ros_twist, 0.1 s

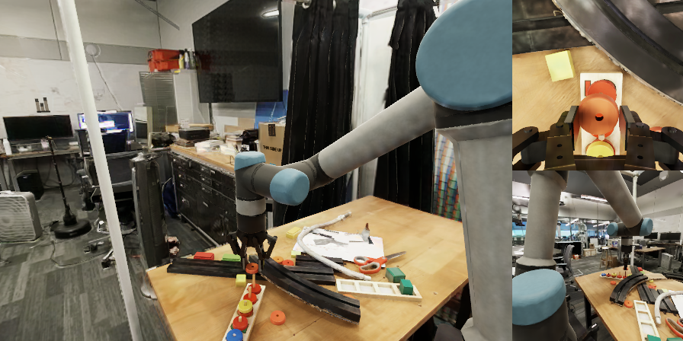R 519 139 99, 0 0 -100, -83 -56 0, 33. Camera 31 547 524, 73 -64 -25, -66 -75 -2

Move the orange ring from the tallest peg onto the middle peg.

twist: {linear: {x: -0.181, y: 0.238, z: -0.071}, angular: {x: 0.00, y: 0.00, z: 0.00}}
gripper: {position: 0.000}
